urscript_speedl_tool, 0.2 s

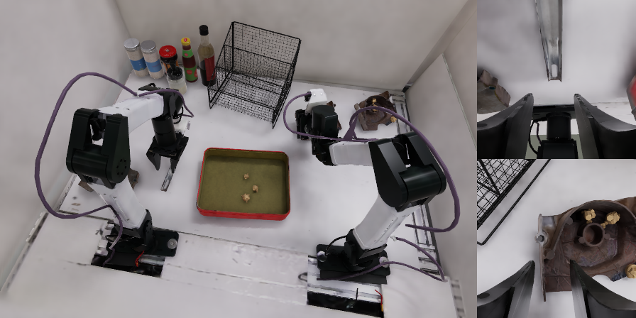R 243 750 583, -7 44 89, 98 -12 13, 40. L -216 762 415, -3 99 -15, 97 0 -24, 45. Camera 826, 1 86 50, 100 -2 0

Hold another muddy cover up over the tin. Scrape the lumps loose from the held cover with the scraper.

speedl(in_tool([-0.032, -0.015, 0.040, 0.01, 0.02, 0.00]), a=5) # right
rq_move(143) # right
speedl(in_tool([0.006, -0.001, 0.082, -0.03, -0.01, -0.03]), a=5) # left
rq_move(132) # left
